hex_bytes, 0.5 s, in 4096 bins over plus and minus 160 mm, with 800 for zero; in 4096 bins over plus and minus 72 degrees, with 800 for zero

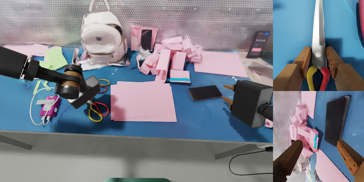R 376 457 304, -13 58 80, 9 82 -57, 46. L -244 569 331, -17 97 17, 69 -1 73, 21. Base. Head 0 57. Camera 586, 0 82 57, 100 0 0

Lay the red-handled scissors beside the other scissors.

8008008008008008005FA7FF7FE8068008008007F4800800800800800
